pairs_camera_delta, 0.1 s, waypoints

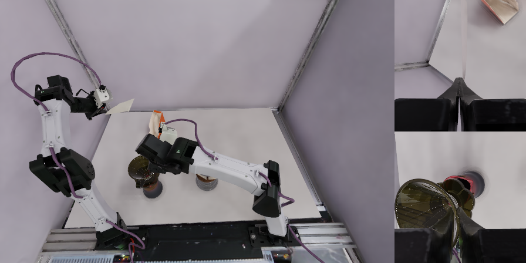R -161 130 647, -41 6 91, 90 21 39, 5. L -416 -94 767, 42 -8 90, 44 89 -12, 0. Camera 808, -1 -65 -76

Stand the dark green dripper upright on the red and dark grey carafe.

R: position x=-14 y=-3 z=+12 rotation rx=-0.2 ry=+0.1 rz=-0.1 grip=-5 | L: position x=+0 y=+1 z=+0 rotation rx=+0.0 ry=+0.1 rz=+0.3
